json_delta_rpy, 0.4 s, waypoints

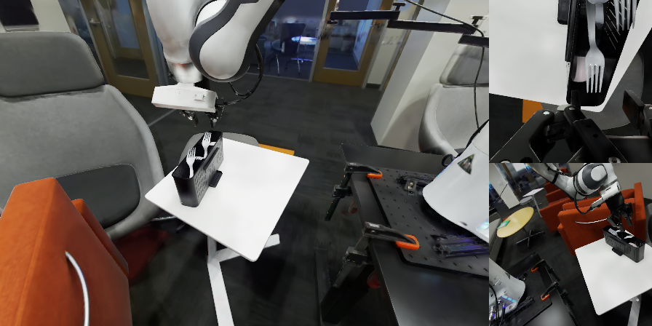R 638 -137 184, 2 -36 -93, 100 5 0, 48. Camera 423 393 469, 13 -78 -61, -98 -19 3

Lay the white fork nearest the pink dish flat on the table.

{"arm": {"position": {"x": 1.6, "y": -16.5, "z": -53.9}, "rotation": {"roll": 0.0, "pitch": 0.0, "yaw": -0.1}, "grip": 0.54}}
